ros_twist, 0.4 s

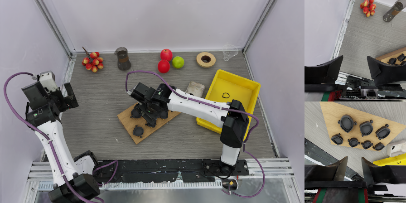R 211 23 160, 33 20 -92, 73 -67 12, 49. L 235 406 253, 75 19 -63, 29 -96 5, 84. Camera -173 15 951, 50 1 -87, -1 -100 -2

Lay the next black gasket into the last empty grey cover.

finished: true
